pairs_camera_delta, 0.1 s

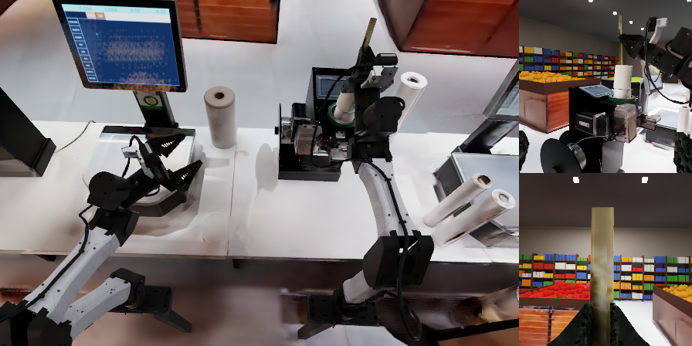R 250 -287 688, -1 -100 8, 100 -1 2, 14. L -168 -53 686, 81 -58 6, 54 71 -46, 94. Camera 1000, 3 -55 -83

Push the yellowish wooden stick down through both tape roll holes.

R: position x=+0 y=+6 z=+3 rotation rx=+1.1 ry=+1.0 rz=-0.1 grip=-13 | L: position x=+0 y=+0 z=+0 rotation rx=+0.0 ry=+0.0 rz=-0.1 grip=+1
